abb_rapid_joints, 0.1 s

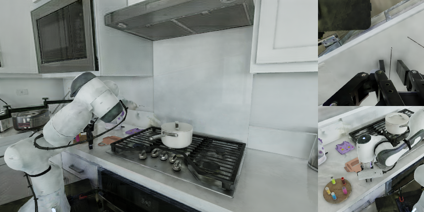R joints -54 53 107 -151 -58 114 99, 315 -233 13, 0 0 -100, 100 -7 0, 23. Camera -811 -56 465, 82 -54 -17, -55 -84 -1
MoveAbsJ [-53.9,53.1,106.8,-150.9,-58.0,113.8,99.0], vmax, fine, tool0;
g_MoveTo 23.0;

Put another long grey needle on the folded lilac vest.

MoveAbsJ [-53.4,52.8,106.1,-150.8,-58.3,114.3,99.2], vmax, fine, tool0;
g_MoveTo 0.0;
